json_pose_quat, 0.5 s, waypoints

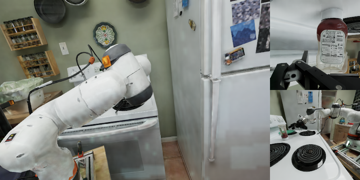R 658 -296 102, 84 38 -38, -41 91 0, 87. Camera -451 -207 443, 90 -23 -37, -31 -94 -17
{"arm": {"position": [0.658, -0.296, 0.102], "rotation": [0.542, -0.175, 0.813, 0.116], "gripper": 0.087}}

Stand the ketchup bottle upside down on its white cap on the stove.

{"arm": {"position": [0.645, -0.293, 0.106], "rotation": [0.538, -0.184, 0.813, 0.125]}}
